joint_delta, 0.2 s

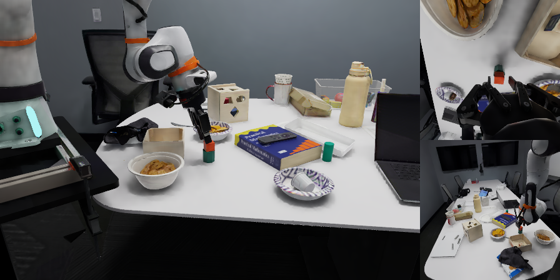R joints 4 35 -21 -145 -10 193 13, 456 -168 79, 20 -21 -96, 29 94 -15, 54. Camera -61 -921 449, 54 75 -38, 82 -58 0

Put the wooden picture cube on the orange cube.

R530408498438518438513500
